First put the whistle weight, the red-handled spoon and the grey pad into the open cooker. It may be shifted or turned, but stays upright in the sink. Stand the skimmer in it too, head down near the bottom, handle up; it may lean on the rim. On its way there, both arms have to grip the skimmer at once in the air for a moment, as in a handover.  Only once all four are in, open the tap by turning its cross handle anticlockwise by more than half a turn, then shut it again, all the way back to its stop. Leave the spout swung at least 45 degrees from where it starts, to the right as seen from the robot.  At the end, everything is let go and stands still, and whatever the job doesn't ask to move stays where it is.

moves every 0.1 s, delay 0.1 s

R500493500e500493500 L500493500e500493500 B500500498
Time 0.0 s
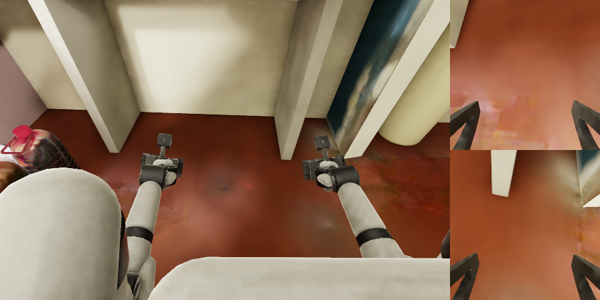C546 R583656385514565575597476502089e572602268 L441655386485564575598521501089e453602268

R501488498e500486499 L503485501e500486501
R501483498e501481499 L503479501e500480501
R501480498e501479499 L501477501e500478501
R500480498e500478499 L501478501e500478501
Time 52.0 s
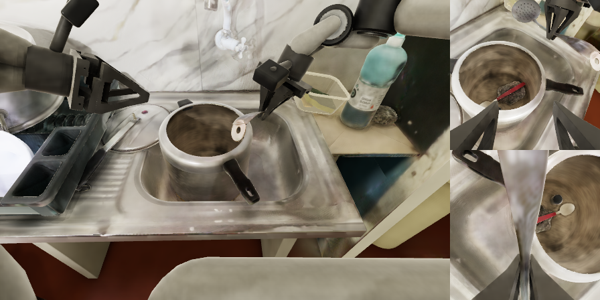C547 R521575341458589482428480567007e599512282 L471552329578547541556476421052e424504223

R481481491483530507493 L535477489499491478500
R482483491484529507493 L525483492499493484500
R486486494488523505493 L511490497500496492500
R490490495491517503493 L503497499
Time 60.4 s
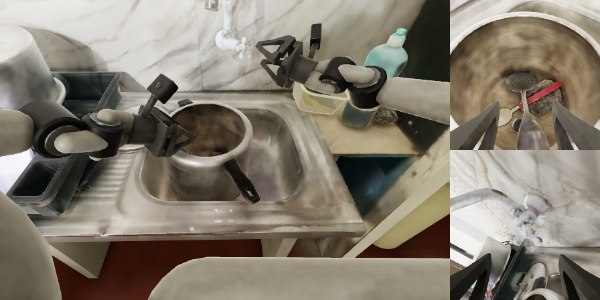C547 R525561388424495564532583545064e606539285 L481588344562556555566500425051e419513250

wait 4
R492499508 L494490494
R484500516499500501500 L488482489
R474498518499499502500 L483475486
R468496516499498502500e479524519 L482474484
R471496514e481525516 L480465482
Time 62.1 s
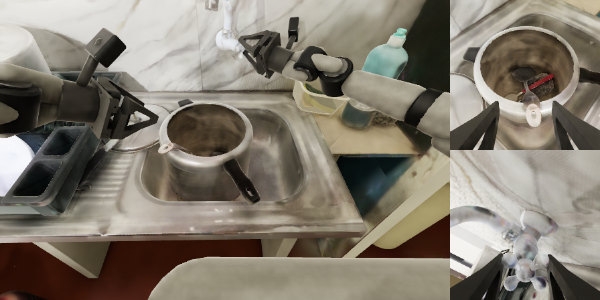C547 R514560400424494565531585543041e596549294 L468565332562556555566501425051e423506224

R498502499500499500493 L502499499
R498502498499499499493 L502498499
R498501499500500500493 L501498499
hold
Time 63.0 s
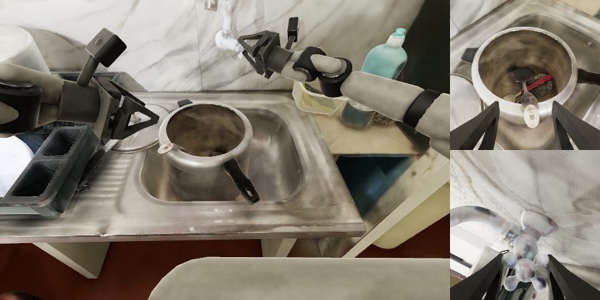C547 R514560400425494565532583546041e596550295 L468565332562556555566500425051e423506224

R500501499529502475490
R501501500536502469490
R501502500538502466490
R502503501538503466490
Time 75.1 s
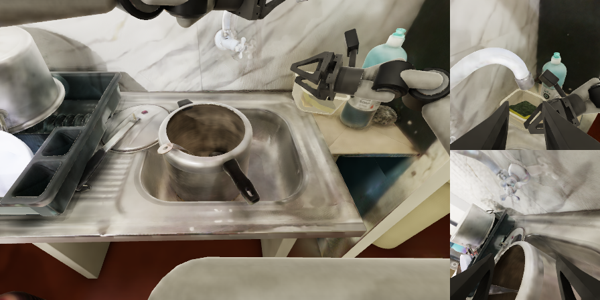C547 R545567375418514555545576547059e610576271 L524523363583513555555500417038e429509272

L487498492499500500507
L497500496
L502499497
L503499497
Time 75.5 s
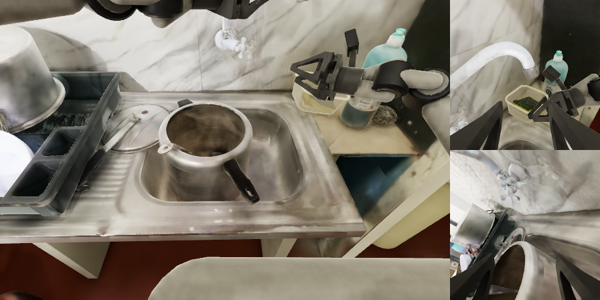C547 R545567375418514555545576547059e610576271 L520523361582513555556499417044e426508267

L503499498
L501499499
hold
hold
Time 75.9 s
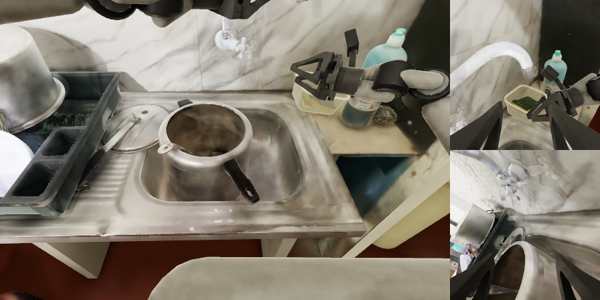C547 R545567375418514555545576547059e610576271 L520523361583513555555499417044e426508267

hold
hold
hold
hold
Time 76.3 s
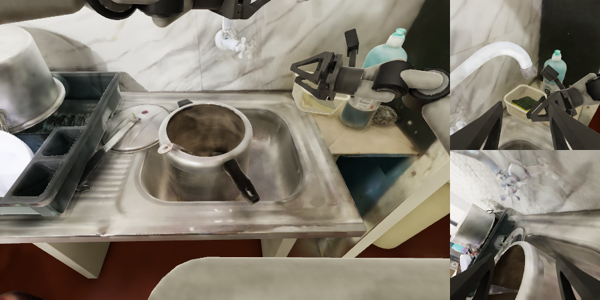C547 R545567375418514555545576547059e610576271 L520523361583514555555499417044e426508267

hold
hold
hold
hold
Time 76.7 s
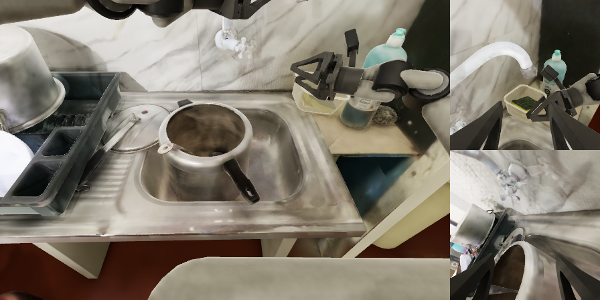C547 R545567375418514555545576547059e610576271 L520523361583514555555499417044e426508267

hold
hold
hold
hold
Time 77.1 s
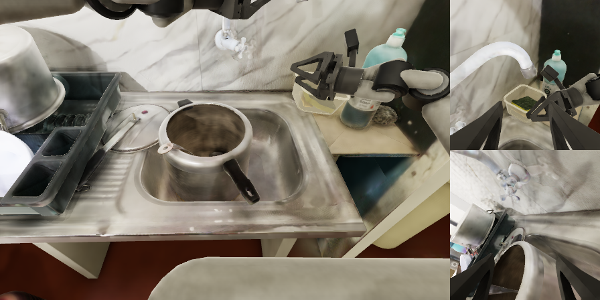C547 R545567375418514555545576547059e610576271 L520523361583514555555499417044e426508267

done
